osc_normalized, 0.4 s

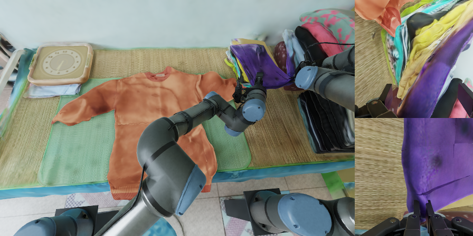R 557 -630 172, 41 7 -91, 90 14 42, 9. L 563 -472 141, 74 -52 -43, 56 12 82, 83. Camera 72 12 781, 45 -7 -89, -9 -100 4

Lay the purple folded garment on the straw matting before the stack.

[0.000, 0.000, 0.000, 0.000, 0.000, 0.000, 1.00, 0.032, -0.017, 0.009, 0.000, 0.000, 0.000, 0.11]
